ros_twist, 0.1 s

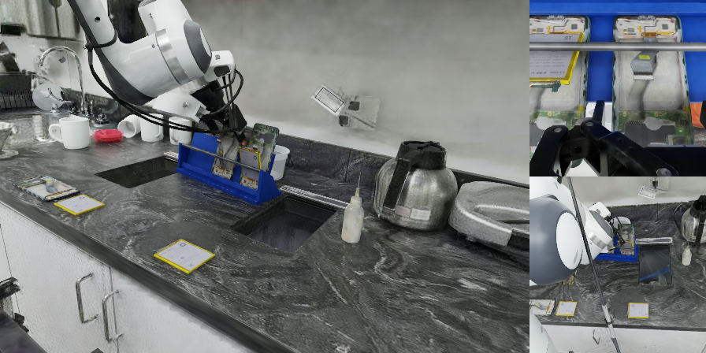R 662 48 124, 57 -6 -82, 11 99 0, 88. Camera 13 -468 324, 80 49 -34, 55 -83 7

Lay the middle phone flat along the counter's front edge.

twist: {linear: {x: 0.000, y: 0.000, z: 0.000}, angular: {x: 0.00, y: 0.00, z: 0.00}}
gripper: {position: 0.088}
